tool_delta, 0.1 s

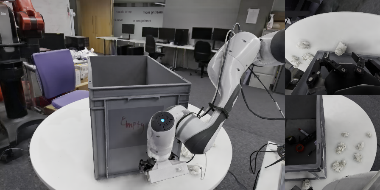R 85 587 623, 4 92 39, -96 14 -23, 87. Camera 649, 2 37 93, 100 -5 0

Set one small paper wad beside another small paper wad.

R501505522498502500500
